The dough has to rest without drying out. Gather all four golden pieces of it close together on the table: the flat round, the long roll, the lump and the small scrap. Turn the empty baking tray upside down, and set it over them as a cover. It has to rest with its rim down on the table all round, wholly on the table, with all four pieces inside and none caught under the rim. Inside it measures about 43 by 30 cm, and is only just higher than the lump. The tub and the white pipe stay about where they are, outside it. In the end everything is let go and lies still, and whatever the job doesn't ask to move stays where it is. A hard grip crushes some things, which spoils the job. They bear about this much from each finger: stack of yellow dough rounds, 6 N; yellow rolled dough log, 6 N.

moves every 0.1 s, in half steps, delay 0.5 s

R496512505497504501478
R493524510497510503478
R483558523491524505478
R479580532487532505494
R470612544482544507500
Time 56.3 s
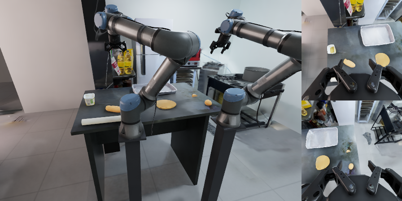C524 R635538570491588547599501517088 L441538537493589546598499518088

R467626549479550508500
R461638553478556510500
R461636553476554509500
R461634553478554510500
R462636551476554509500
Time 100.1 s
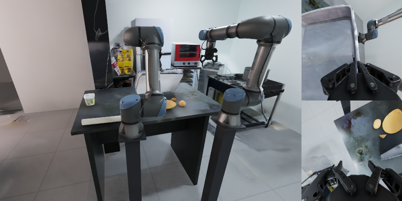C524 R633570597500600500401500513088 L529572575554562443518425436005

L516494448442500483495
L513496455442500483495
L508508471442500483495
L506514481441500485495
L503540493446500485495
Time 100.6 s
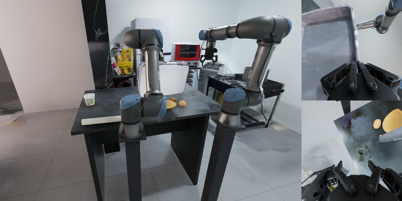C524 R633570597500600500401500513088 L534553557560525424507404474005

L501558498447500486495
L500578500463500490495
L500582500475500493495
L500570500490500498495
L500554500
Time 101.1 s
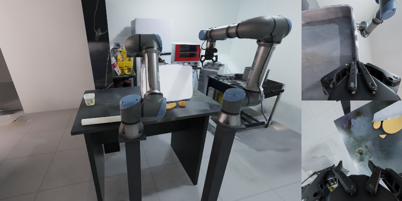C524 R633570597500600500401500513088 L536554550560482422495402519005

L500532500
L500524500
L500512500
L500506500
hold
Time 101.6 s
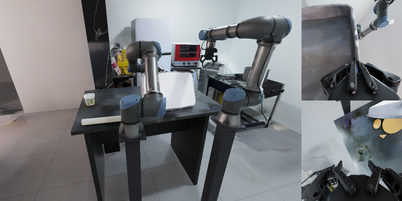C524 R633570597500600500401500513088 L536570550559461429489409541005

hold
hold
hold
L504506506503500499514
L509512515506500501507
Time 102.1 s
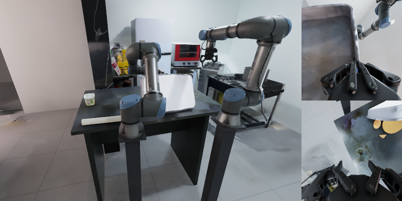C524 R633570597500600500401500513088 L536574550559461429489409541005

L503516528512500503521
L497516536517500505510
L490516543524500506526
L489520545527500508514
L488524543528502506525
L489526539528504506513
L489528535528508506522
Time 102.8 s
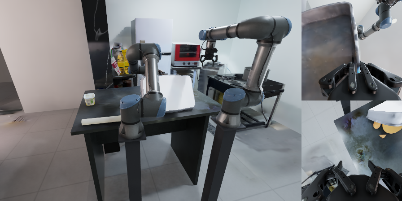C524 R633570597500600500401500513088 L537575553559464427490408537020

L491530531527508508511
L492538527529512508523
L492544527532514507513
L493554525534518508523
L493558521535518509512
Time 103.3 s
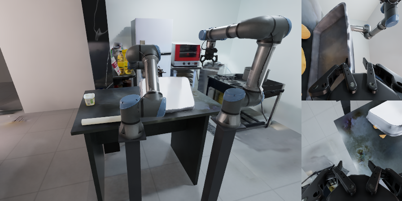C524 R633570597500600500401500513088 L534580562559483421495402518053

L491568520534518513511
L489574521534520513500
L488580523533520514500
L488586523536520513500
L489590519535516515500
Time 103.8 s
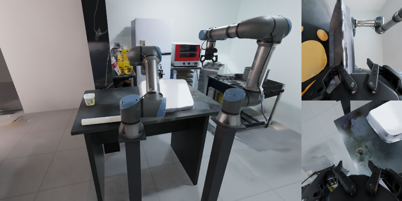C524 R633570597500600500401500513088 L532590568550506414501400494083

L490588518535516515500
L492584514532512516500
L493578512531510514500
L496562509526506511500
L499548508521504507500
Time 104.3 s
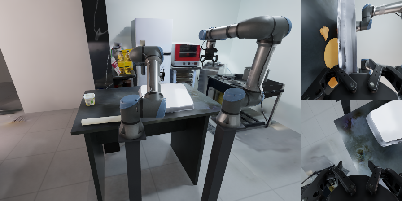C524 R633570597500600500401500513088 L530608572535533412509406468088

L499538506515502505500
L498534505515502505500
L498526504512500503500
L500518504510500502500
L501508503
